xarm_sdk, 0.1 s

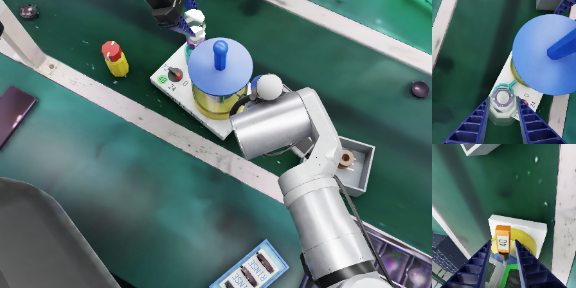R 468 125 103, 32 28 -91, -93 -10 -35, 38. L 481 335 160, 30 -41 -86, -81 -59 1, 42. Camera 188 -68 869, 21 24 -95, 75 -66 0
right.set_servo_cartesian([467.8, 124.7, 102.8, -158.7, 13.3, -79.0])
right.set_gripper_position(316)
left.set_servo_cartesian([480.8, 334.9, 159.7, 179.6, -30.5, -53.6])
left.set_gripper_position(348)

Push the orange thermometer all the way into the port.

right.set_servo_cartesian([468.1, 122.9, 102.7, -158.7, 13.3, -79.0])
right.set_gripper_position(322)
left.set_servo_cartesian([480.7, 335.0, 159.5, 179.6, -30.5, -53.6])
left.set_gripper_position(246)
